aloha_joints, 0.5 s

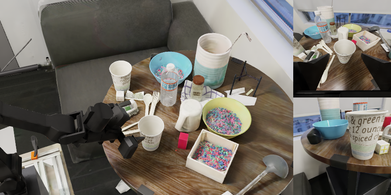R joints -10 82 41 9 -15 -9, 407 -24 142, 85 12 -51, 14 -99 -1, 86. Camera 202 -591 989, 26 60 -76, 92 -40 0
[-0.171, 1.428, 0.718, 0.150, -0.269, -0.156, 1.00]

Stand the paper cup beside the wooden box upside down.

[-0.169, 1.458, 0.666, 0.255, -0.267, -0.154, 1.00]
